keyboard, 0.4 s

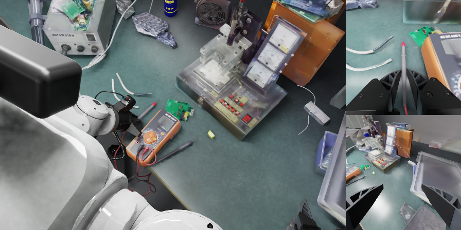R 320 632 116, 14 57 81, 99 -1 -15, 89. L -115 849 443, 38 82 43, 74 1 -67, 23. Camera 860, 0 88 48, 100 0 0

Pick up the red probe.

R> x1 L> x23
